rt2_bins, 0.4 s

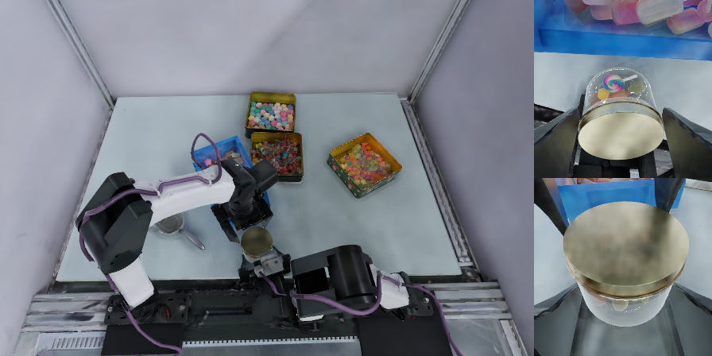R 135 25 23, 96 26 -7, 27 -96 2, 80. L 184 49 71, 11 2 -99, 50 -86 4, 75. Camera -142 16 859, 53 -2 -85, -3 -100 1

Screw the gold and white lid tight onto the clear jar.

0 128 128 128 128 128 128 134 132 123 128 126 127 74 178
